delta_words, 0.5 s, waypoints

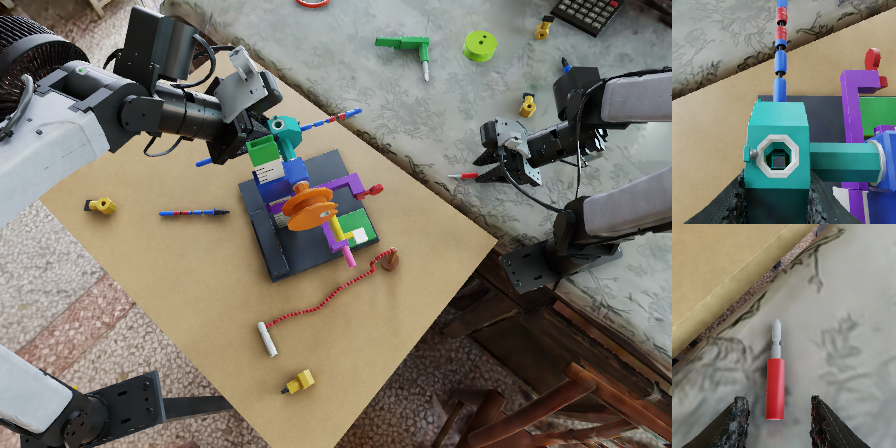R 253 684 375, -70 71 2, 2 0 100, 32. L -113 523 354, 65 72 26, 36 1 -93, 26. Camera 709, -2 93 37, 100 2 0

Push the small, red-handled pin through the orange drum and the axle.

R left 7 down 8 near 1 tipaway 0 close 1 L tipaway 0 close 4
